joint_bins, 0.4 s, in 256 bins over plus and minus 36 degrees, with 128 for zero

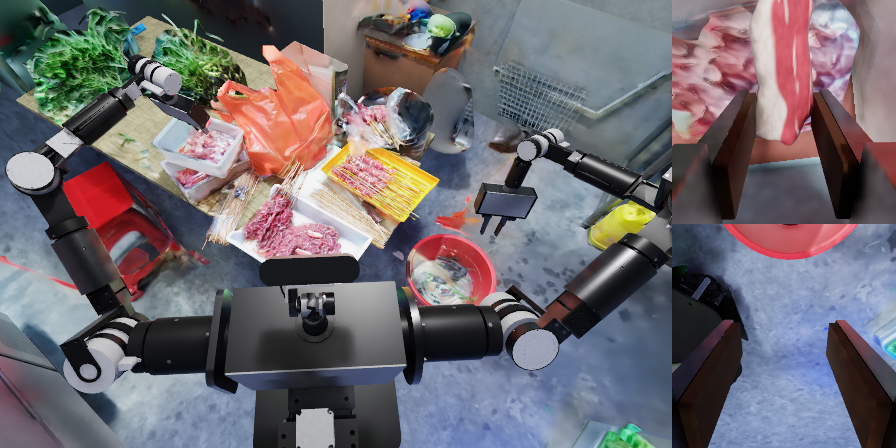R joints 46 46 -51 -94 131 86 40, 336 -531 92, -26 5 -97, -17 -98 0, 36. L joints -41 68 33 -67 -129 75 -5, 672 358 230, 26 -15 -95, -50 -87 0, 22. Camera -184 -32 1048, 51 -2 -86, -5 -100 0

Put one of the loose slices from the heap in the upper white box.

128 128 128 128 128 128 128 125 129 129 128 127 129 128 127 65
